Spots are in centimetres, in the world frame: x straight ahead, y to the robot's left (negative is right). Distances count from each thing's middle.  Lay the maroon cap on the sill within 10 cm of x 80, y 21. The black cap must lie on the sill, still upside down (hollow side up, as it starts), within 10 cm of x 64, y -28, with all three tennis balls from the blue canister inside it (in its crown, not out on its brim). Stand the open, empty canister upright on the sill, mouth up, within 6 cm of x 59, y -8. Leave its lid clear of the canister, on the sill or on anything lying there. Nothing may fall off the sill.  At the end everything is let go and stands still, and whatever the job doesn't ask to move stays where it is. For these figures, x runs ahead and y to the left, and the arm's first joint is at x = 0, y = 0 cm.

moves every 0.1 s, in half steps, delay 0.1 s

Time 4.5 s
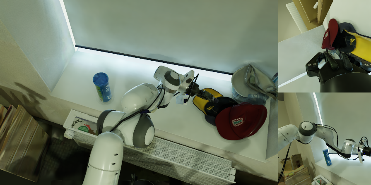C562 R600791394589529464490588546042e485711330

R517510500501506496500
R516510498501506496500
R514510497501506496500
R511506497501506496500
R508502497501506496500
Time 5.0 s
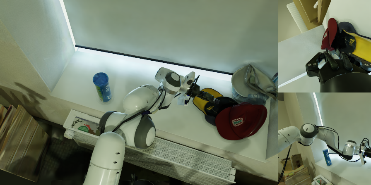C562 R602794394589527463492589545042e486715331

R507498498503506497500
R506496500503506497500
R504494498
R504494498
R504496498
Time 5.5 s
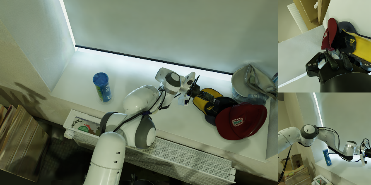C562 R603794394589526462493589546042e487717331

hold
hold
hold
hold
hold
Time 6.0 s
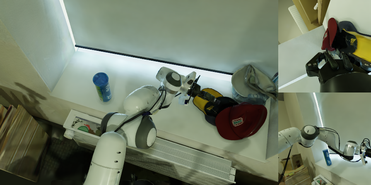C562 R603794393588526461495588547042e487718331

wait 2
R512508484496494502500
R526516470494490503500
R537526461494488503500
R544530459494486503500
R546528466497486503500
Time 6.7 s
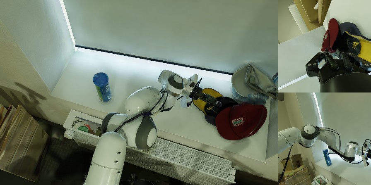C562 R607796389589525461494589544042e488718331

R543528475500488503500
R541524483501490501500
R537522490503492500500
R537520493503492500500
R538518500501490499500
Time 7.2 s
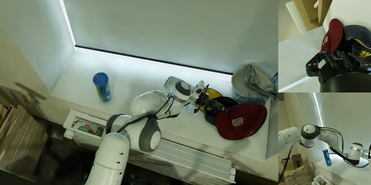C562 R615800383589526462492590543042e492719329

R530512506501490499500
R521508509501490499500
R512506514501490499460
R508504515501490499460
R508502515501492499461
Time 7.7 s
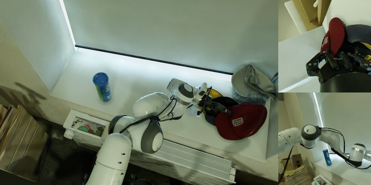C562 R618802382589526462491590543034e494721328

R508502515501492499471
R507504510501494499481
R500516506503496503487
R496522504503496506491
R494520503503498506492
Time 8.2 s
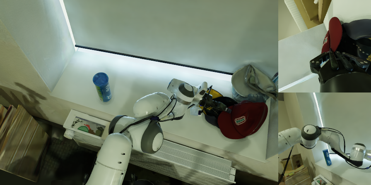C562 R620800383590524465493590542007e494721328

R496516502503498506493
R496512502502498504493
R497510500
R496510499
R496510499
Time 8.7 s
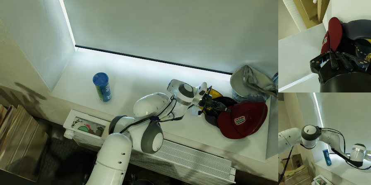C562 R619801383591524465492590543007e494721328

R496510499
R498502482
R499494463
R500486448
R495476435
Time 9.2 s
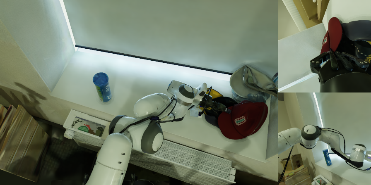C562 R620801383591524467492590543007e494720328

R482452420500504506493
R468432409500504506494
R441408411500506506495
R418392417499506504500
R391378438500506503500
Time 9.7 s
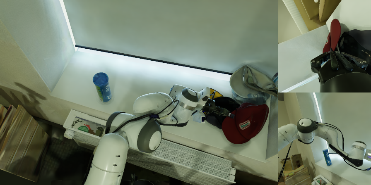C562 R620794373591525468490590543002e491708327

R408400452
R401388459
R408386457497506497498
R410380456497508494499
R432398455497508494499
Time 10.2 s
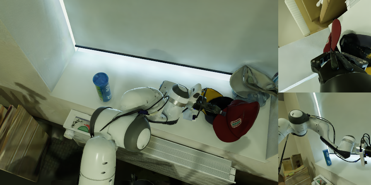C562 R603780372591529470486588545001e480690323

R458422455496508493499
R479442452496508493499
R493452455494508492499
R497454459494508492499
R498454465494508492499
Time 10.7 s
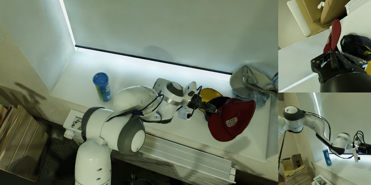C562 R598776371590530469486588545001e476683320

R495458473496506493499
R492468482498504496499
R494482489
R497494494
hold
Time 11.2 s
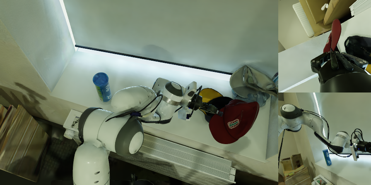C562 R597770367590527466490589544001e475680318

R504504501
R504504504
R504502504
R504502504
R504502504
R504502504
R504502504
R504502504
R504502504
R504502504
R504502504
R504502504
R503502503
R503502503
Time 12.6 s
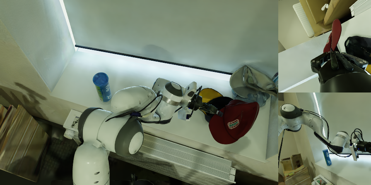C562 R597770367590527466490590543001e475680318

hold
hold
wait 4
R472490509501496501499
R447480518501492501499
R443478520501492501499
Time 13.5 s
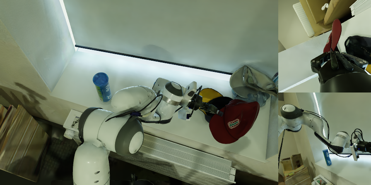C562 R597770368591526467490590543001e474680318

R424468519503490503499
R414460512502490504499
R404454508502488504499
R415460500502490504499
R412462500503490506499
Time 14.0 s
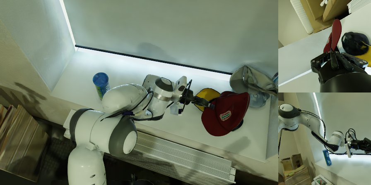C562 R586766375593527474487589543001e469676315

R409462500503490506499
R402460504503488506499
R415464500502490504499
R412464500502488504499
R411462501502488504499
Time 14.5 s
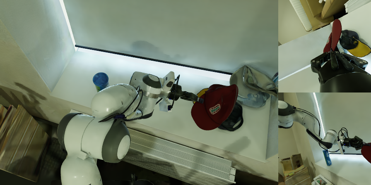C562 R571759381594529482482588543001e464668309

R404460503502488504499
R416464498502490504498
R415464500500488506498
R414462501500488506498
R408458504500486506498
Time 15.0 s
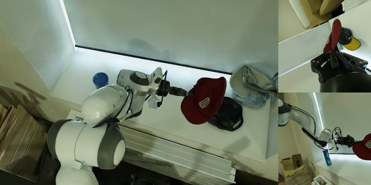C562 R558754386595531489477587544002e460663302

R421464499499488504498
R418464499496488504498
R415464500496486504498
R408462504496484504498
R422466498496488504498
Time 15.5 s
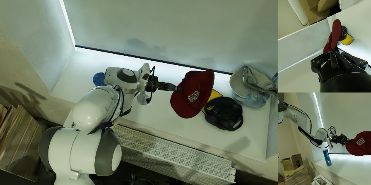C562 R545749390595532496473586544002e458660297

R421466499496488504498
R418466499496486504498
R410464503496486504498
R424470496496488504498
R421470497496488504498
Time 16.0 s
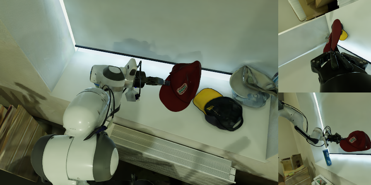C562 R531743396594533505468585542002e456657292

R416472498497486506498
R408470501497486506498
R422476495496488504498
R421476494496488504498
R419478495495488506498
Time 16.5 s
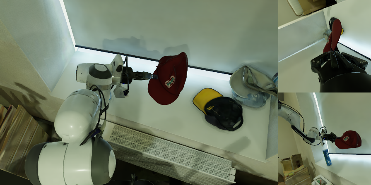C562 R516738402593534514463584541001e454655288

R409476500496486507498
R423480494495488506499
R421480494495488506499
R418482497496488507499
R409480500496486507499
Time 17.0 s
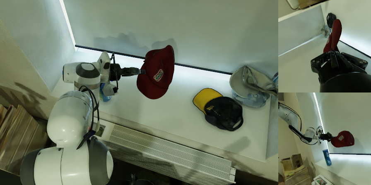C562 R503734406591535523459583538001e453654285

R424484496495490506499
R421484499495490506499
R418484502496488507499
R408482507496486507499
R424484502495488506499
